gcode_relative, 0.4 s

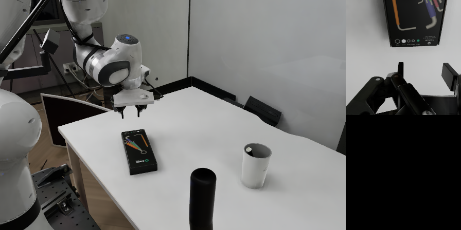R 489 331 114, 14 30 -94, -89 46 1, 54. Camera -14 -527 630, 57 68 -47, 77 -64 0

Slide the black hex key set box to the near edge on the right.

G91 G1 X0.2 Y10.1 Z-8.1 A0.0 B-0.7 C1.8 S49.9
